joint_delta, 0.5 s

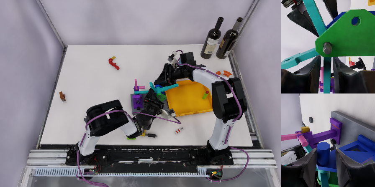R joints 15 110 72 -15 -51 34, 363 -54 132, 16 85 -49, 8 -51 -86, 32. L joints -65 118 39 79 -42 92, 308 -22 138, 92 -39 0, 1 2 -100, 17. Camera -170 12 970, 49 3 -87, 1 -100 -3

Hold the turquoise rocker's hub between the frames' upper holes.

R499498496529500518501 L500500500497500500499
